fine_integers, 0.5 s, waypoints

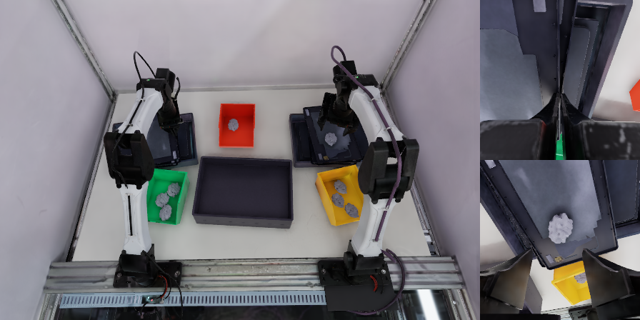R 431 -289 145, 32 -9 -94, -30 -96 -1, 68. L 482 263 83, 25 6 -97, 22 -98 0, 2. Camera -174 -1 953, 52 3 -85, -1 -100 -3
43079,-28877,14452,30245,-4614,5265,6825,48194,26289,8316,-30688,-3456,-4043,238

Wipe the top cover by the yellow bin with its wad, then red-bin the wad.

44236,-29418,9334,29906,-5848,4495,6778,48187,26414,9190,-30559,-3484,-4015,0
